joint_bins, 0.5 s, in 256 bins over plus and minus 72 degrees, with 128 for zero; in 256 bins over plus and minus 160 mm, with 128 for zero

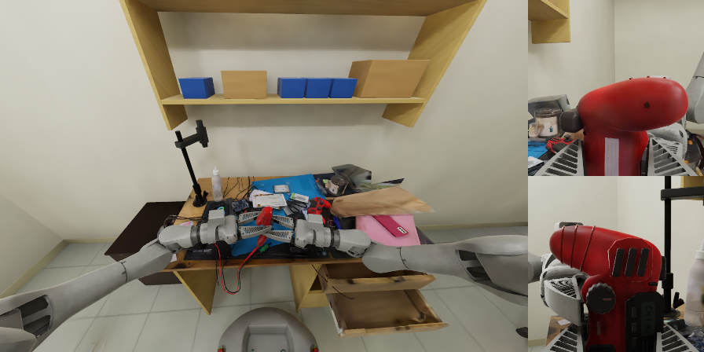R joints -4 -57 -106 -81 64 54 35, 433 9 134, 23 97 0, 97 -23 0, 65. L joints 42 58 47 -90 -52 -32 -50, 430 16 164, 22 -98 0, -98 -22 -1, 57. Base. Camera 59 25 647, 81 -1 -58, 0 -100 0

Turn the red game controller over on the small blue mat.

128 128 128 128 128 128 128 202 128 128 128 128 128 128 128 103 128 128 128
